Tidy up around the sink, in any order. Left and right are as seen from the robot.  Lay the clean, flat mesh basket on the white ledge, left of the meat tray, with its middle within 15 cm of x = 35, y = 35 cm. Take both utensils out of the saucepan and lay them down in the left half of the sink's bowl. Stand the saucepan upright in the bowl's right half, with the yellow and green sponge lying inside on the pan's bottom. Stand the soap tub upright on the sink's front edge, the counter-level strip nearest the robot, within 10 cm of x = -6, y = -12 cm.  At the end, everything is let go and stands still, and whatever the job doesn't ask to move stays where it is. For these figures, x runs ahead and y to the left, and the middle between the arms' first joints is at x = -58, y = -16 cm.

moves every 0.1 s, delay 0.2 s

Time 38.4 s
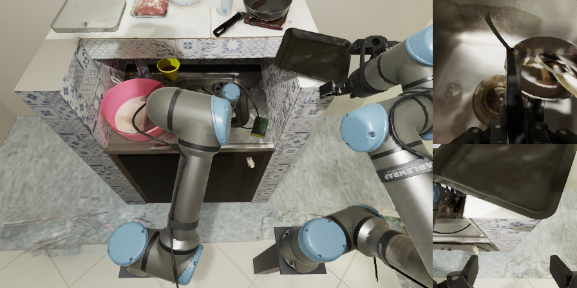C558 R592626376497588548600500506087 L504740459483586547597506524022

hold
hold
L486511502500500505490
L456536504497501516490
L429557503494503525490
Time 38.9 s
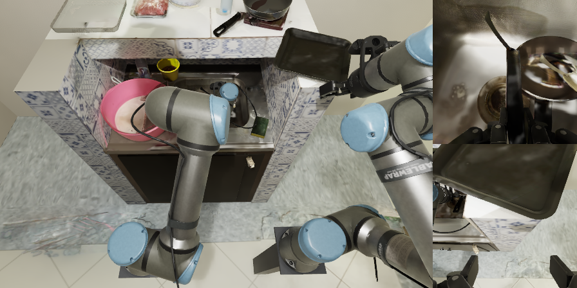C558 R592626376497588548600500506087 L502741459482587547597508523022

L434553500493503523490
L464529498496502512490
L490509499499500504490
L500502500
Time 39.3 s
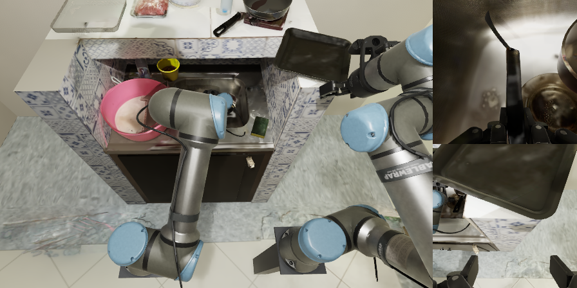C558 R592626376497588548600500506087 L482756460462582543593533519022

L500502500
L500503499
L500503499
L500502499
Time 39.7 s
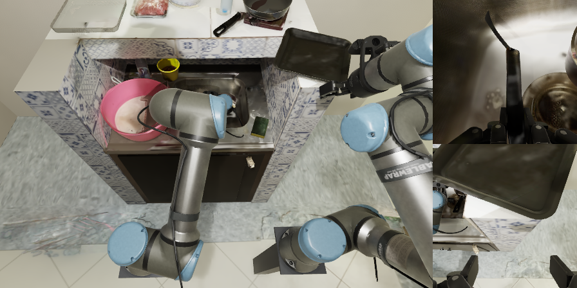C558 R592626376497588548600500506087 L481757460460581543592535519022

hold
hold
L500507500
L500513499
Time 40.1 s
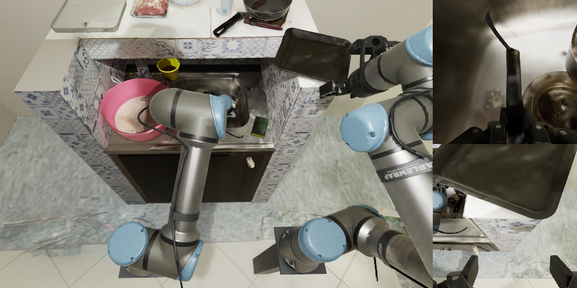C558 R592626376497588548600500506087 L481757460460581543592535519022

L501516500
L501515501
L501511501
L500508501
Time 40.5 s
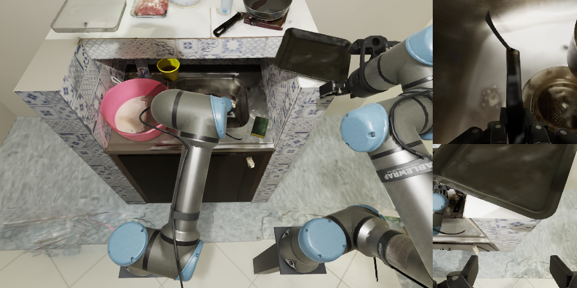C558 R592626376497588548600500506087 L481762459460582542592535519022

L500503501
hold
L500499501501501499514
L500499501501501499511
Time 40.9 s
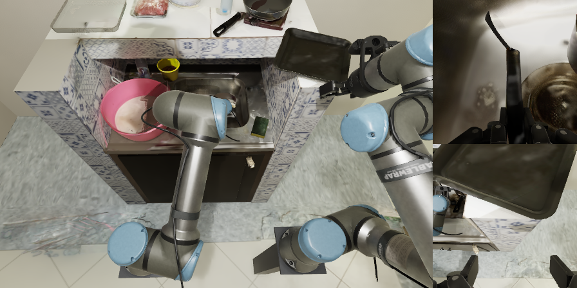C558 R592626376497588548600500506087 L481765459460582542592535519022

L500500500500500500511
hold
hold
hold
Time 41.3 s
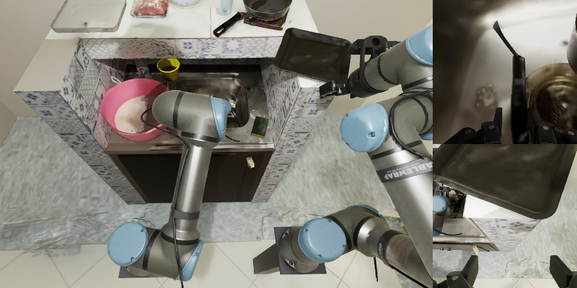C558 R592626376497588548600500506087 L481765460461581543592534519033

hold
hold
hold
hold
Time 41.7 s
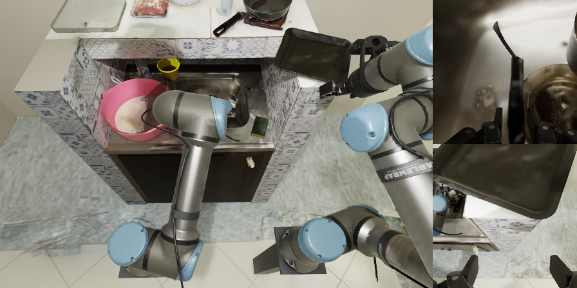C558 R592626376497588548600500506087 L481765460461581543592534519033

hold
L500494500
L501488500
L502483500
L503482500
L503482500
L503482500
L503483500
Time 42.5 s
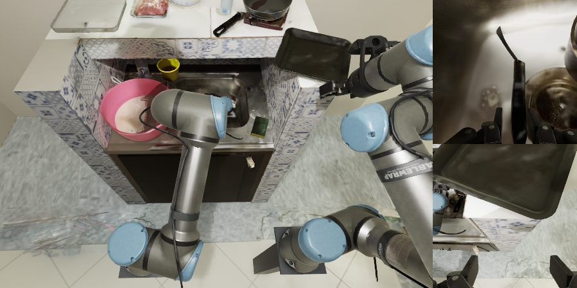C558 R592626376497588548600500506087 L481760460461582542592534519033

L505484500500500500505
L506483500500500500505
L507483500500500500505
L507482500
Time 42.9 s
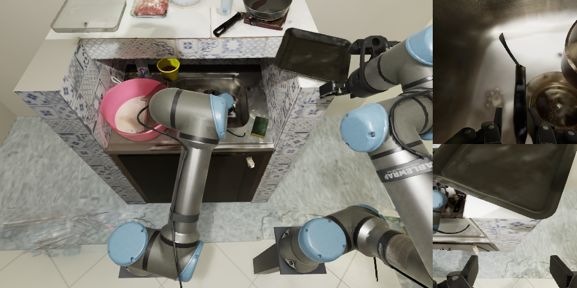C558 R592626376497588548600500506087 L482754459461582542592535519036

L508483500
L508482500
L507483500
L504488501
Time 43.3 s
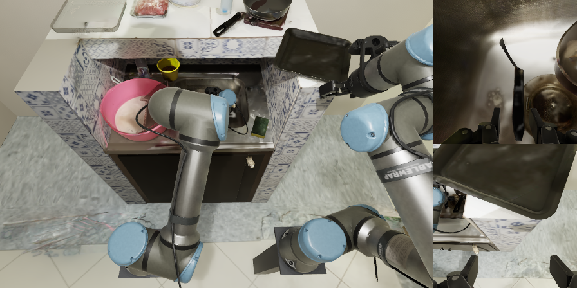C558 R592626376497588548600500506087 L485749459461582542592535519038

L502494501
L501497501
L501497501
L501498501
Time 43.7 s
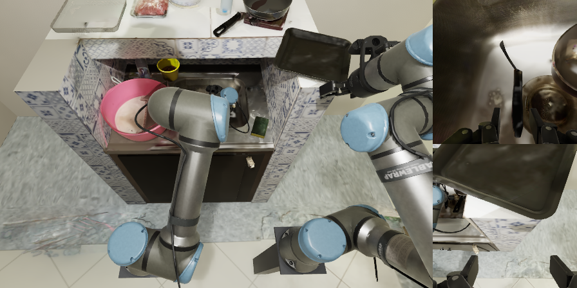C558 R592626376497588548600500506087 L486746459461582542592535519038

L501498501
hold
hold
hold
hold
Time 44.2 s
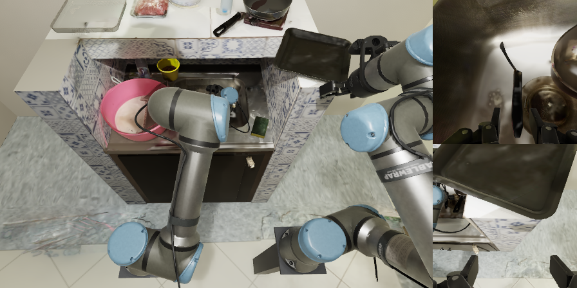C558 R592626376497588548600500506087 L486745459461582542592535519038

L503501502501499498500
L510503508501496494500
L520506516501492488500
L530510523499487483500
L537511526498482479500
L542509527497478477500
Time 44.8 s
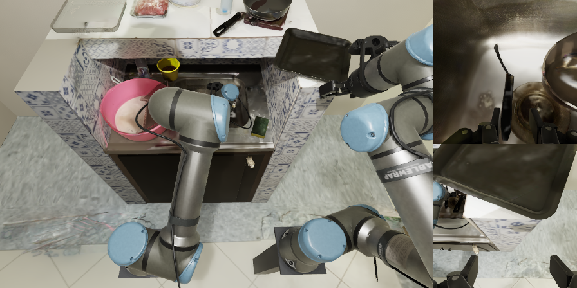C558 R592626376497588548600500506087 L491746463466585541593525525038

L545506525496476476500
L545503521495475476500
L544499518494475477500
L540496513493476480500
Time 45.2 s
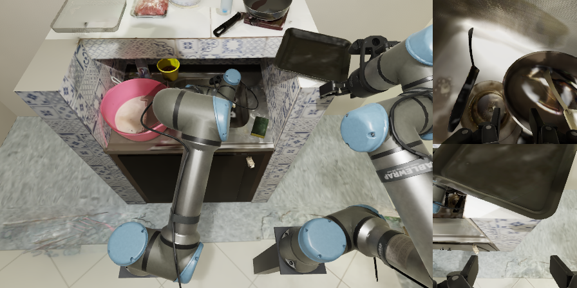C558 R592626376497588548600500506087 L505747471480593532588503547038

L535495510492479484500
L526495506493483488500
L516498503495489492500
L507501500498495496500
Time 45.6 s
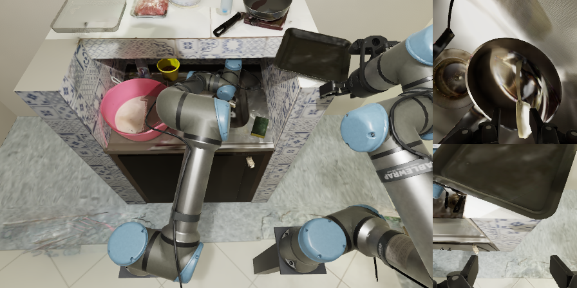C558 R592626376497588548600500506087 L521745477498598519567487573038

L501503499
L499504499
L499504499
L500503500
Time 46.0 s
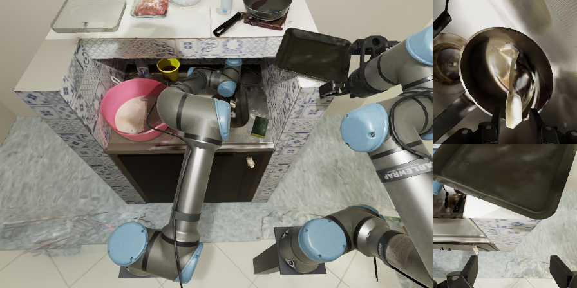C558 R592626376497588548600500506087 L524744478502599517561486578038

L500503499
L500503499
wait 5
L500506501
L500512502
L500516504
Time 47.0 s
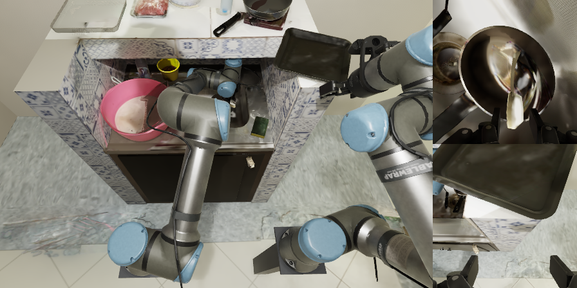C558 R592626376497588548600500506087 L524745477502599516561486578038

L500514505500501501500
L500515505
L500515504
L501516503
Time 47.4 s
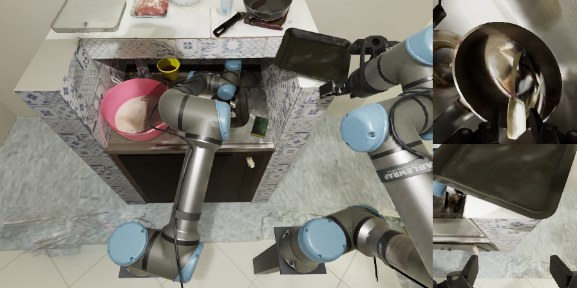C558 R592626376497588548600500506087 L524750478502599516561486578038

L502512503
L501507502
L501501501
L501499501500500500462
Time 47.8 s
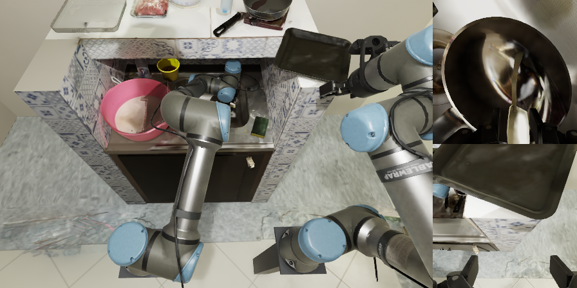C558 R592626376497588548600500506087 L524756479501599516561487578038

L501499501500500500462
L501499501500500500464
L500500500500500500475
L500500500500500500475
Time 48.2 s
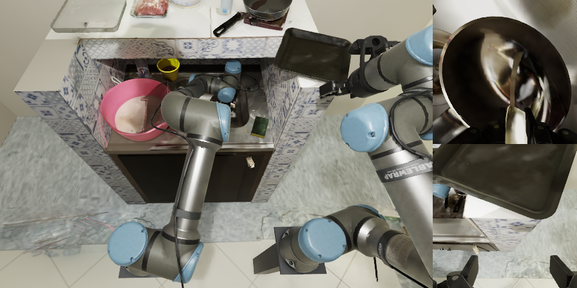C558 R592626376497588548600500506087 L524756480501599516561487578025

L500500500500500500475
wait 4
L500494500502500503490
L500488500504499505490
L501482500505499507490
L501480500506499507490
L501483500505499506490
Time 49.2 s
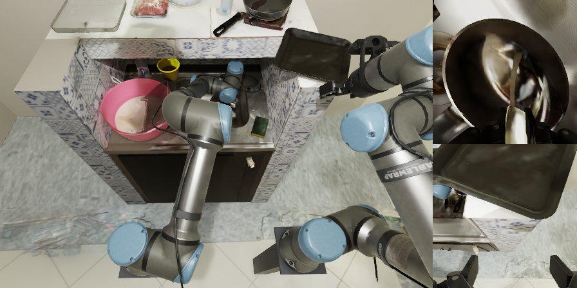C558 R592626376497588548600500506087 L524754479497598518562487578025

L500483500505499506490
L501482501505499506490
L501480500506499507490
L501480500506499507490
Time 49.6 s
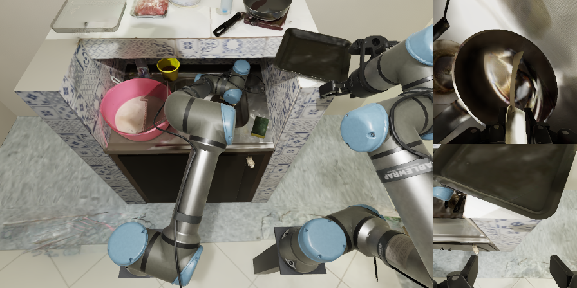C558 R592626376497588548600500506087 L524749479489596524562487578025

L500483500505499506490
L500489500503499503490
L500494500
L500497500
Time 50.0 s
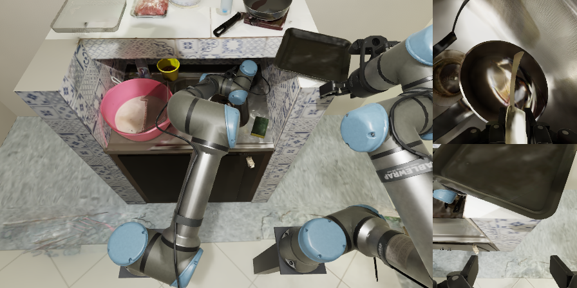C558 R592626376497588548600500506087 L525743479482594530562487578025

L500497501
L500497501
L500498500
L500498500
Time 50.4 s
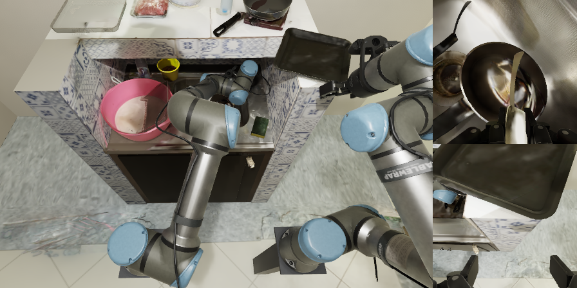C558 R592626376497588548600500506087 L525743479481593531561487578025

hold
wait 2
L480501492497498502490
L437503470490495507490
L399504447484492511490
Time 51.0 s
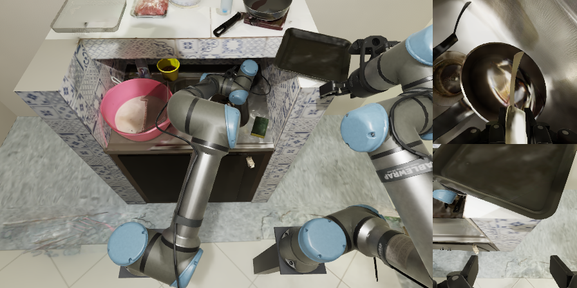C558 R592626376497588548600500506087 L524742479481593531561487578025

L407502446486493510490
L451500469493496505490
L487500491
hold
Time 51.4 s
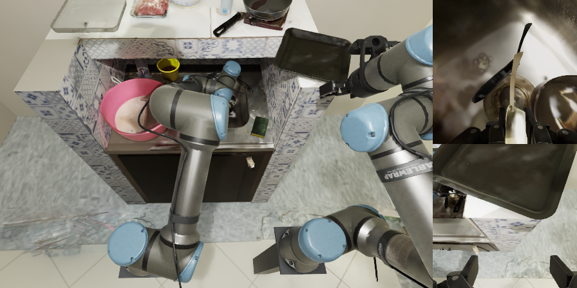C558 R592626376497588548600500506087 L495743464469594514555506583025

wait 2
L490511487498499504490
L468531455494496510490
L449546426490493517490
L452538429491494515490
